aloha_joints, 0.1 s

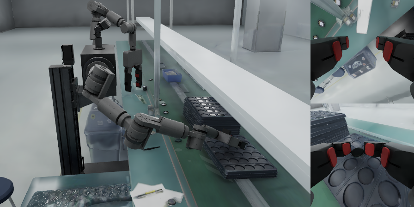R joints 152 -48 8 46 -28 34 -82, 753 -332 90, 66 56 -50, 62 -78 -6, 11. L joints 98 -75 57 117 19 66 2, 223 402 216, -1 0 -100, -70 -71 1, 106. Camera 94 -1768 879, 13 93 -34, 99 -13 0
[1.708, -1.305, 0.996, 2.042, 0.325, 1.150, 0.033, 1.00, 2.656, -0.833, 0.132, 0.796, -0.491, 0.594, -1.430, 0.10]

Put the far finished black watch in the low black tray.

[1.708, -1.305, 0.996, 2.042, 0.325, 1.150, 0.033, 1.00, 2.658, -0.838, 0.127, 0.793, -0.494, 0.593, -1.426, 0.02]
